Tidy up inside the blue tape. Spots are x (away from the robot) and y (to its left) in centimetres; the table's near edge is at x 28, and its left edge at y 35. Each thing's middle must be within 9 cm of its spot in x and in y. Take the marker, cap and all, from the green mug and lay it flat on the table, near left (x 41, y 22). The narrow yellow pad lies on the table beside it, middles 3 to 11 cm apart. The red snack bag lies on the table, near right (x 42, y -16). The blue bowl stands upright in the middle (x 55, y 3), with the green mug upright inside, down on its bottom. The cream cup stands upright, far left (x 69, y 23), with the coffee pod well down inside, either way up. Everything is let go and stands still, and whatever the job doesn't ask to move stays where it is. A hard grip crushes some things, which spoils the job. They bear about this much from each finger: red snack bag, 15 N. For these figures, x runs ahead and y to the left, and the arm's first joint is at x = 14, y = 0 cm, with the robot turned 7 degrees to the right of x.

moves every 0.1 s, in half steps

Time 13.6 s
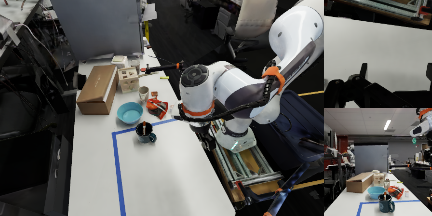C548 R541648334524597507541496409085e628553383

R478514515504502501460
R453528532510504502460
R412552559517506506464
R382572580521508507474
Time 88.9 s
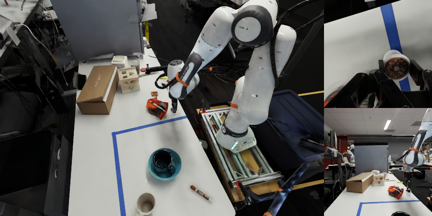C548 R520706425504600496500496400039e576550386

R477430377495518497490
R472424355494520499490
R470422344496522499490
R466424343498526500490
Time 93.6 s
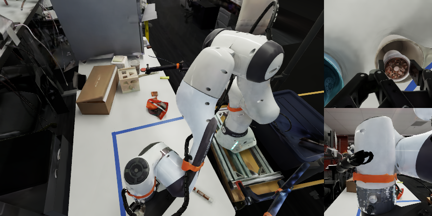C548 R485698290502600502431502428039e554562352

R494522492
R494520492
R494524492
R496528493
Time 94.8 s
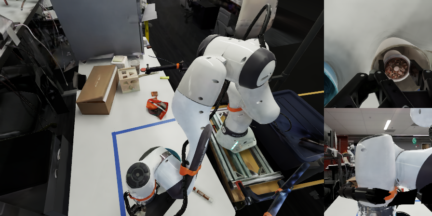C548 R485706290502600501431502428039e550565350

R496504493
R497504495
R499504498
hold
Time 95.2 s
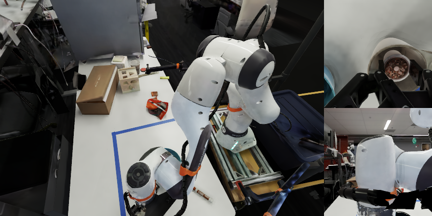C548 R484707289500600500431500428039e550566350

hold
hold
hold
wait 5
R502498500500500500514
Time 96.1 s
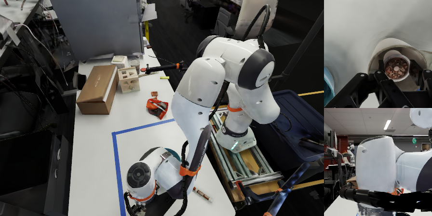C548 R484707289500600500431500428039e550566350

hold
hold
R502496500500500500496
hold
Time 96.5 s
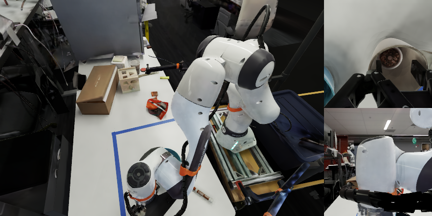C548 R484707289500600500431500428044e550566350

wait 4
R500500500
hold
hold
hold
R496476499
R494450499
R495432505
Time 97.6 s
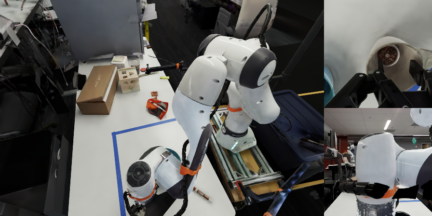C548 R483704289499600500431499428042e551565351

R499426512502502499500
R500434543509504496540
R501444572514506495540
R495464622522512495539
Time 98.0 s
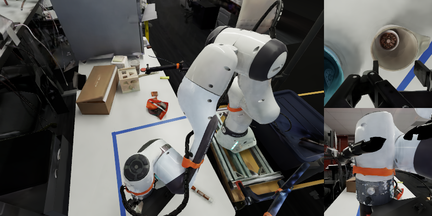C548 R481694294498600504429501430059e556560353

R487476662528516496530
R483488689530518497521
R483496698530518497512
R485502696526514496500
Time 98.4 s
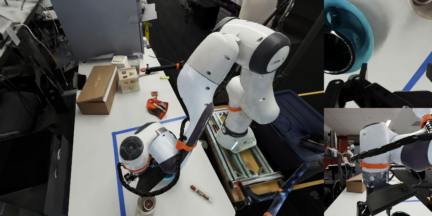C548 R477693321499598518423511437085e559557358

R486506692522512495500
R488510691518508494500
R487512688514504493500
R487516688510500492500
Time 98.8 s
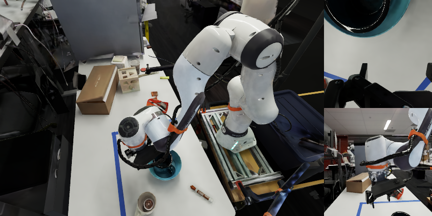C548 R475695351503596528419518445085e559556364

R483518685508498494500
R480520684505496495500
R476522682507496496500
R472526681510496494500
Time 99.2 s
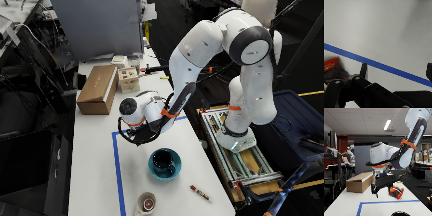C548 R472696380505594532417522448085e558556370

R468532680510496494500
R464536681512498493500
R457538685514498493500
R456542687516500492500
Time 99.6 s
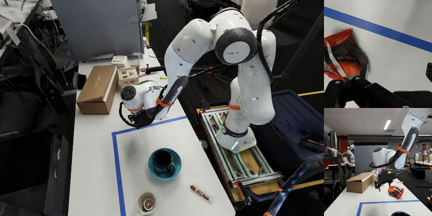C548 R471699408507592538416526453085e553559375

R460546690518500492500
R472552689518502492500
R483558689518504492500
R497562672514506493500
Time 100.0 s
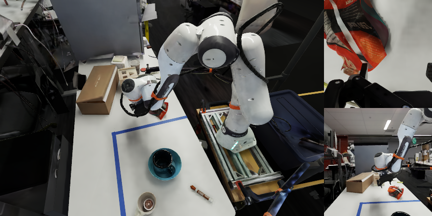C548 R470704436511588546414532460085e545565380

R509562657512506493500
R513558625510504494500
R513550598508502494500
R503536563505498495500
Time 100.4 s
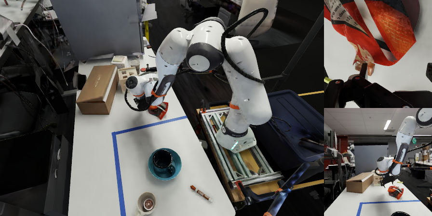C548 R475710454515586549412534467085e539571385

R493526535503496497500
R487518519503494497500
R485514513501494496500
R486512513501494496500
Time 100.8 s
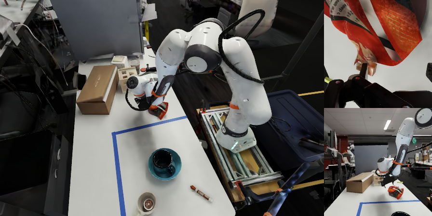C548 R475711455515586549412535467085e538572385

R486512513501494496500
R489512512
R494512509
R497508505
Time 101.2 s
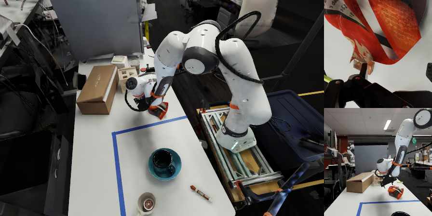C548 R474713457515585550413536466085e537574386

R499502504
hold
R500496498
R501496496
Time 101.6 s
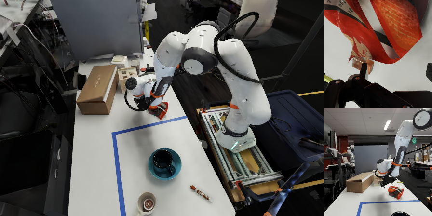C548 R473713458516585550414537465085e536575386

R503496495
R503496495
R503496497
R505496497
R505496497
R505496497
R518506519502504500500
R532516539502508500500
R544528556504510501500
R550538566506512501500
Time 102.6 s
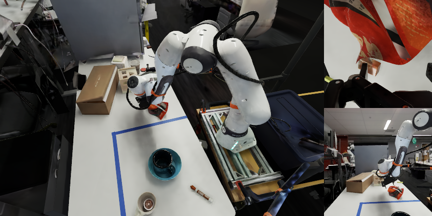C548 R477714462518585550413537468085e536575388

R547542542506510501500
R544542515505508503500
R540532473505506503500
R541520442505504503500
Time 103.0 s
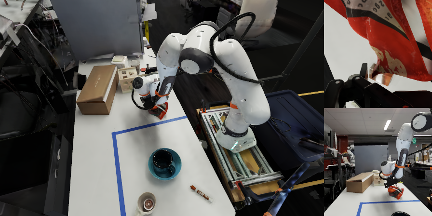C548 R485719464520584550412538470085e535576389

R542508422505504503500
R545500408505504503500
R550494405503504505500
R554492404
